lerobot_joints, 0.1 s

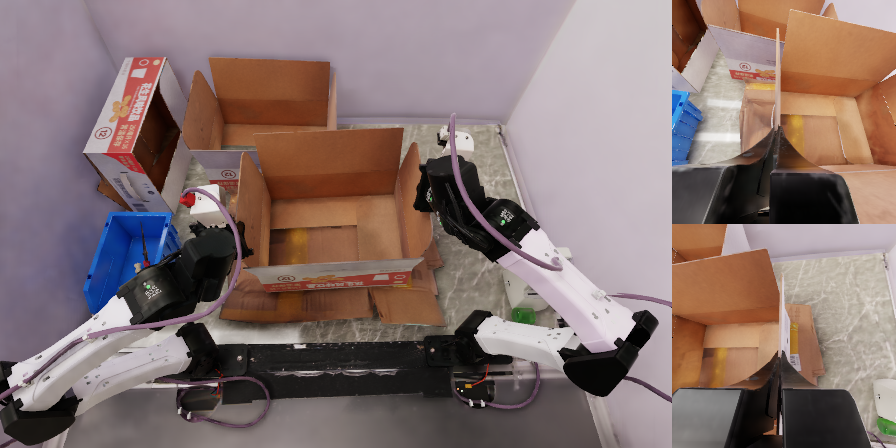R joints 40 60 68 -42 32 26, 271 -176 300, 89 5 -45, 0 -99 -10, 2. L joints -56 37 48 -37 -47 -33, 204 195 273, 95 -9 -29, -3 -97 23, 2. Camera -191 45 943, 50 -6 -86, -5 -100 4
{"right_j1.pos": 40.4, "right_j2.pos": 60.0, "right_j3.pos": 67.8, "right_j4.pos": -42.0, "right_j5.pos": 32.1, "right_j6.pos": 26.2, "right_grip.pos": 3, "left_j1.pos": -56.3, "left_j2.pos": 37.4, "left_j3.pos": 47.7, "left_j4.pos": -37.4, "left_j5.pos": -47.2, "left_j6.pos": -33.3, "left_grip.pos": 3}

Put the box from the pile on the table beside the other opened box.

{"right_j1.pos": 40.5, "right_j2.pos": 60.4, "right_j3.pos": 68.9, "right_j4.pos": -43.1, "right_j5.pos": 32.9, "right_j6.pos": 26.0, "right_grip.pos": 0, "left_j1.pos": -56.7, "left_j2.pos": 38.0, "left_j3.pos": 48.8, "left_j4.pos": -38.3, "left_j5.pos": -47.7, "left_j6.pos": -33.3, "left_grip.pos": 0}
